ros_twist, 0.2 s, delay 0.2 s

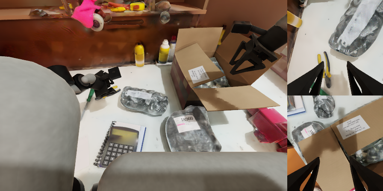R 419 -252 295, 19 38 -91, 91 -42 1, 61. L 487 211 136, 53 -42 -74, -85 -33 -42, 47. Base. Camera 63 60 517, 70 0 -72, 0 -100 0

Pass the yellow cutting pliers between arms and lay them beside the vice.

right_twist: {linear: {x: 0.000, y: 0.000, z: 0.000}, angular: {x: 0.00, y: 0.00, z: 0.00}}
right_gripper: {position: 0.062}
left_twist: {linear: {x: 0.034, y: 0.154, z: -0.019}, angular: {x: 0.01, y: 0.53, z: 0.43}}
left_gripper: {position: 0.048}
cmd_vel: {linear: {x: 0.000, y: 0.000}, angular: {z: 0.00}}
